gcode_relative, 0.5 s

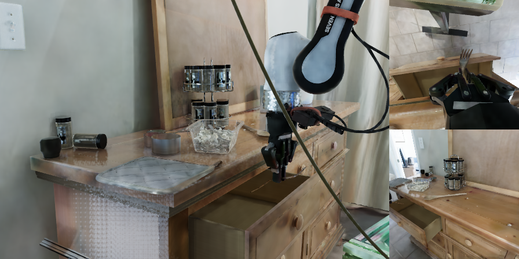R 301 156 257, -1 0 -100, -10 100 0, 14. Camera -231 906 547, 74 -65 -19, -66 -75 0

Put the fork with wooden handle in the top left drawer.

G91 G1 X66.9 Y16.0 Z-32.2 A7.8 B-14.2 C2.4 S0.2
